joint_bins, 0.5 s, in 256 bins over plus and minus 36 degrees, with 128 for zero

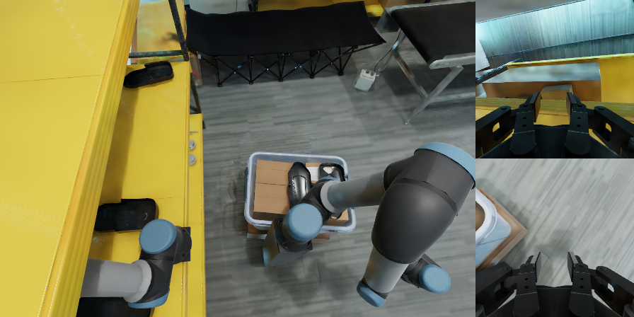R joints -320 -71 140 -160 -75 -85, -167 -645 -28, 15 -21 -97, -82 -57 0, 34. L joints -100 -69 99 -109 -74 -4, -111 820 123, -30 -15 -94, 95 -15 -28, 34. Camera -180 -26 1044, 48 -2 -88, -9 -100 -2

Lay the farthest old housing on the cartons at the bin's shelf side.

128 128 128 128 128 128 103 62 130 125 119 121 76 101
